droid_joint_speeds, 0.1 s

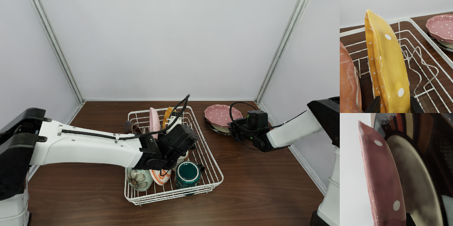R joints 12 112 44 39 -2 88, 469 -298 44, 85 21 -48, -47 -13 -87, 17. L joints -67 116 81 -9 -47 -32, 315 -16 136, 87 -16 -47, -20 -98 -4, 33. Camera -87 5 582, 77 0 -63, 0 -100 0

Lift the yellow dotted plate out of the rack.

[0.01, 0.00, 0.00, 0.00, 0.00, 0.00, 1.00, 0.01, 0.00, 0.01, -0.02, 0.02, 0.03, 0.65]
